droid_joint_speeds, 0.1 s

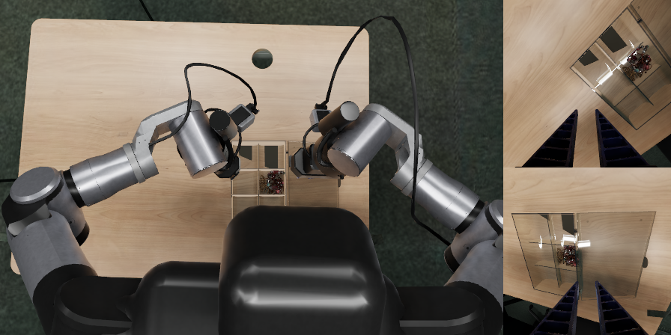R joints -36 -38 47 -98 -57 76 -43, 285 -86 100, -2 29 -96, 5 -96 -29, 25. L joints -43 38 -57 -100 48 78 69, 311 91 100, 7 -14 -99, -67 -74 6, 25. Camera 90 21 1403, 16 0 -99, 3 -100 0

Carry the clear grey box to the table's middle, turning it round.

[-0.22, 0.04, 0.12, 0.24, -0.12, -0.04, -0.71, 0.75, 0.14, 0.03, 0.02, -0.20, -0.13, 0.15, -0.46, 0.75]
